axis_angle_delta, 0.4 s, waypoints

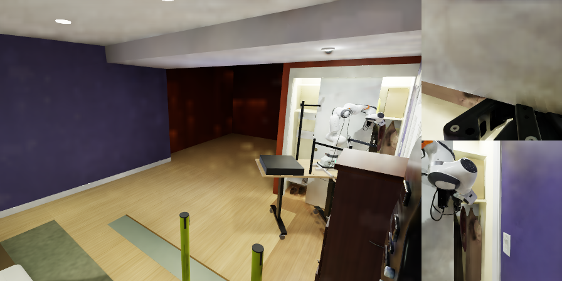R 219 -575 537, 79 -41 -46, 41 -20 89, 0. Camera -2634 1396 1067, 96 5 -26, 5 -100 0

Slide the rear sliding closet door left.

position: 4.8 7.4 0.0; rotation: 0.13 0.09 0.99 5.9; gripper: 0.0
